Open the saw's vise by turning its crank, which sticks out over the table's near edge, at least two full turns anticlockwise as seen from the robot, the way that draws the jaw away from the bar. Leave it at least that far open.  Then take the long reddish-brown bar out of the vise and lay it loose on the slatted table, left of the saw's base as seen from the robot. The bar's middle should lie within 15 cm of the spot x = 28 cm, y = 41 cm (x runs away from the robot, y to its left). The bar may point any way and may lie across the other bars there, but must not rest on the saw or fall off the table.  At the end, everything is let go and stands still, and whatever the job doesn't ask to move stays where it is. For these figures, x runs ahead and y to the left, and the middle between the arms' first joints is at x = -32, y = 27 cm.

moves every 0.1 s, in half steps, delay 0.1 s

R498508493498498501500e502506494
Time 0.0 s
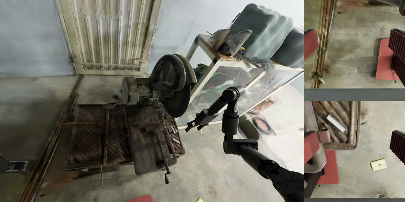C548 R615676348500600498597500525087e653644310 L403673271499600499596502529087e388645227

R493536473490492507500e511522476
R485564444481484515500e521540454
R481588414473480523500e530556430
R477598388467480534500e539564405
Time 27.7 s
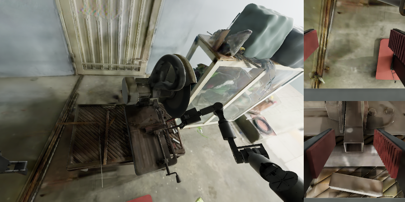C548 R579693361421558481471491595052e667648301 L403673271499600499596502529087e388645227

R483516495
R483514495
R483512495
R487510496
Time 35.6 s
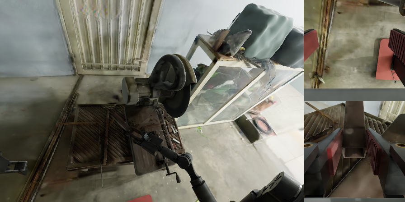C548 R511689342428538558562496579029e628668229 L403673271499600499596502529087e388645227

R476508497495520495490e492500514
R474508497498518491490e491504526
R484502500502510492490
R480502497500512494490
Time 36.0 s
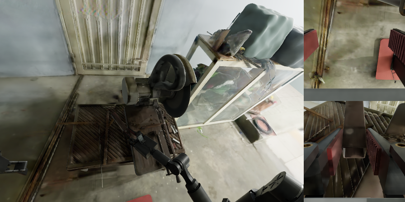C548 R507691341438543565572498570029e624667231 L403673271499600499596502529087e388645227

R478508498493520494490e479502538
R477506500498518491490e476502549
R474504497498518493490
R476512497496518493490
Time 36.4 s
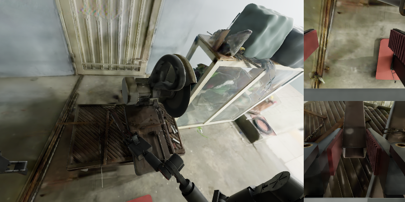C548 R504694341449548571581499559029e619667237 L403673271499600499596502529087e388645227

R472510496496518493490e458492561
R480504498499512496490e476496558
R482504499501508496490
R483514501497514497490
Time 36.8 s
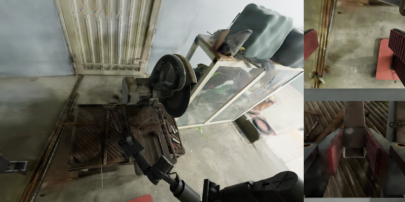C548 R500696341460552575588499548029e611665248 L403673271499600499596502529087e388645227

R478518498494516498490e458484553
R477516500495514496490e458480561
R484506504499508496490
R489508503501508498490
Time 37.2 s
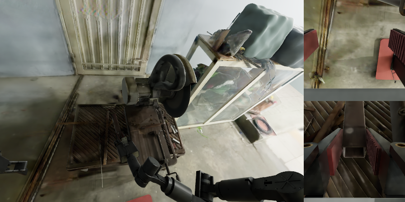C548 R497700341467555577592499540029e604662254 L403673271499600499596502529087e388645227

R489516503498510499490e476484535
R487516501497508497490e474482541
R489512503499506498490
R489512503500508500490
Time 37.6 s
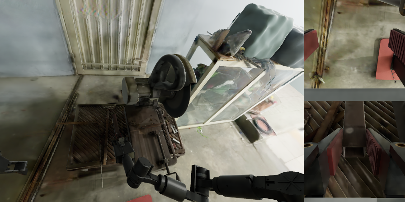C548 R495704341474557578595500532029e598658260 L403673271499600499596502529087e388645227

R490512499498508499490e475480530
R490510499499506498490e477480537
R491506504
R495506505
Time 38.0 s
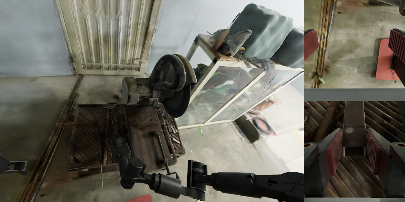C548 R493706341477558578596500528029e595655265 L403673271499600499596502529087e388645227

R498508501e497490532
R499508502e498486543
R499504504
R499504504
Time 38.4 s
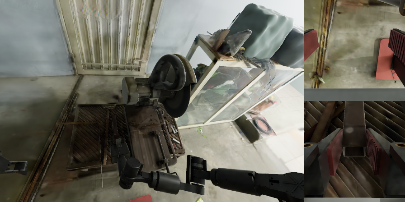C548 R492708341477558578596500528029e594653269 L403673271499600499596502529087e388645227

R499506502e494488527
R498506501e494484536
R498502506
R499502504
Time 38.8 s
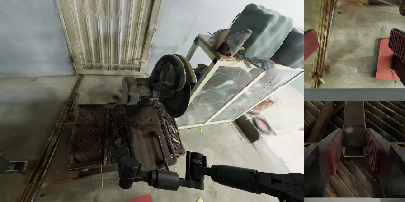C548 R492709341477558578596500528029e594651273 L403673271499600499596502529087e388645227

R499504502
Re495486526
R499502502e494482529
R497500503
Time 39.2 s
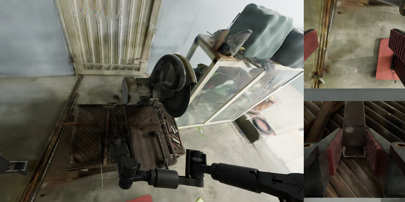C548 R492710341477558578596500528029e593650276 L403673271499600499596502529087e388645227

R499502504
R499502502
R500502500e495488517
R500504500e494484521
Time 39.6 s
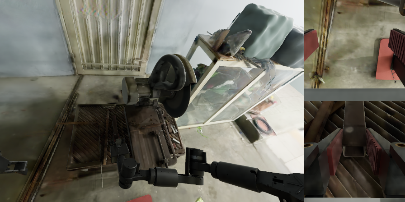C548 R492711341477558578596500528029e593649278 L403673271499600499596502529087e388645227

R501502504
R499502502
hold
hold
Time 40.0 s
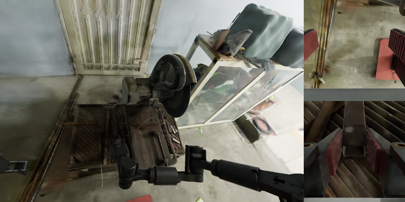C548 R492711341477558578596500528029e592647280 L403673271499600499596502529087e388645227

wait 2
R501500502500502500520
R499500502500502500520
R498500499500500500519
R500500500500500500507
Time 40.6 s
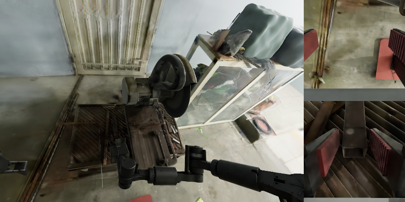C548 R492711342477558579596500528046e592647280 L403673271499600499596502529087e388645227

hold
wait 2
R501488496500500500505
R502478492500500500505
R501472490499500502505
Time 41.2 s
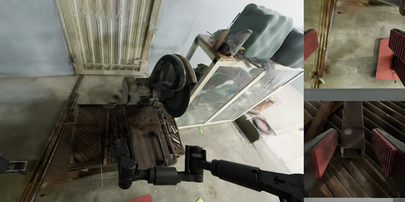C548 R492709341478557579596500528049e592647280 L403673271499600499596502529087e388645227

R503472490
R502472492e500486523
R502472492e497482526
R501478498
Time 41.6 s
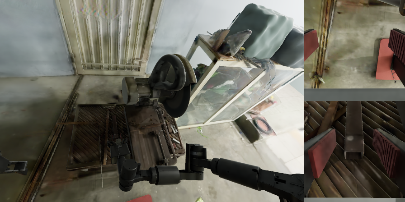C548 R493703339477557579596500528050e592646282 L403673271499600499596502529087e388645227

R502480494500500500510
R502478492500500500510
R500474492500500500508
R502472492e497484520
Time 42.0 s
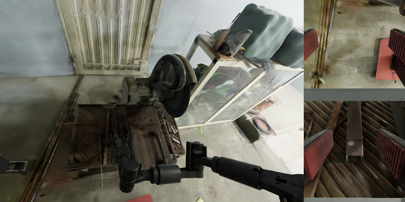C548 R493699338477557579596500528058e592644285 L403673271499600499596502529087e388645227

R503472490e496482522
R502468492
R501480496
R500494500
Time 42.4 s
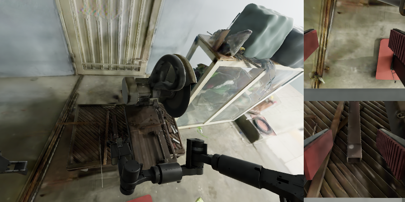C548 R493693336477557579596500528058e591642287 L403673271499600499596502529087e388645227

hold
hold
hold
hold
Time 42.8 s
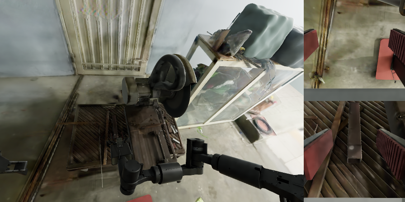C548 R493693336477557579596500528058e591642287 L403673271499600499596502529087e388645227

hold
hold
hold
hold
